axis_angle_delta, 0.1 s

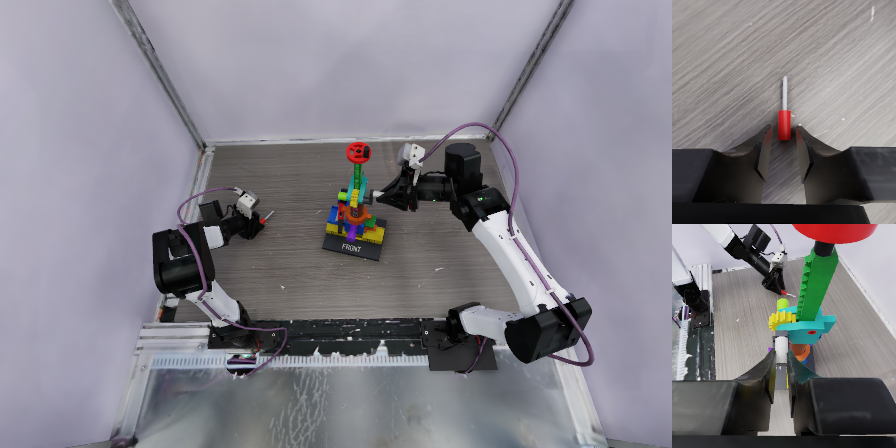R 268 -83 318, 25 93 -25, 97 -26 2, 13. L 367 303 23, 66 -52 -54, -62 -78 -1, 32. Camera -164 11 956, 49 2 -87, -1 -100 -3

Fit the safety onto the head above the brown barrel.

right position: 0.0 0.0 0.0; rotation: -0.43 -0.02 -0.90 0.1; gripper: 0.0
left position: 0.2 -0.3 -0.2; rotation: -0.78 -0.49 -0.39 2.7; gripper: 3.2
